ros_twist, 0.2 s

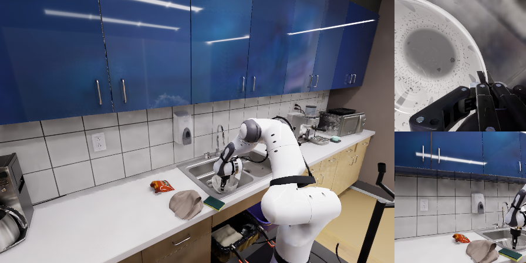R 621 -233 -43, 18 -3 -98, -61 78 -14, 3. Camera -242 581 758, 79 -54 -30, -57 -82 0

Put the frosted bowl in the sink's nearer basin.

twist: {linear: {x: -0.002, y: 0.002, z: -0.030}, angular: {x: 0.01, y: 0.02, z: 0.00}}
gripper: {position: 0.000}
